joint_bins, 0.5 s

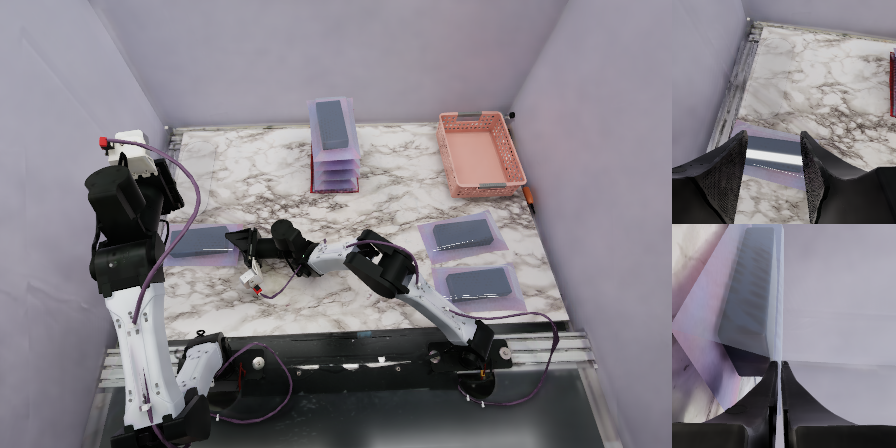R joints 58 151 99 46 -31 -96, 317 304 60, 2 100 -8, -3 8 100, 3. L joints 12 54 77 -39 1 0, 285 363 370, 94 18 -30, 19 -98 0, 42. Camera -148 45 959, 49 -3 -87, -4 -100 1

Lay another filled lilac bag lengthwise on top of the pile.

127 127 128 128 126 128 0 128 128 128 128 128 128 126
